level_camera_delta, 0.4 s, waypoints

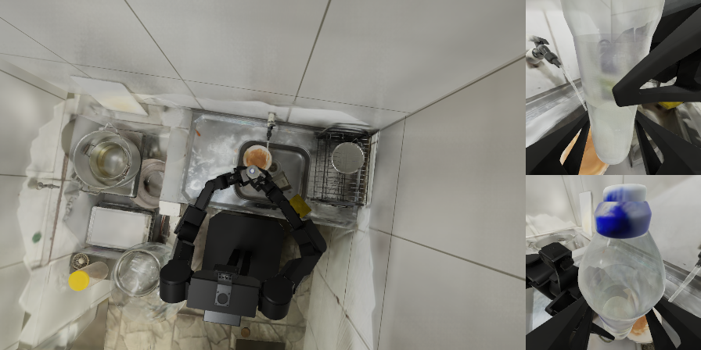R -52 1387 99, -66 27 70, 73 0 69, 60. L -54 1445 97, 95 4 30, 30 1 -95, 61. Camera 1566, 0 100 6, 100 0 0

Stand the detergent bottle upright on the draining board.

R500500500500500500480 L496506502499499501479
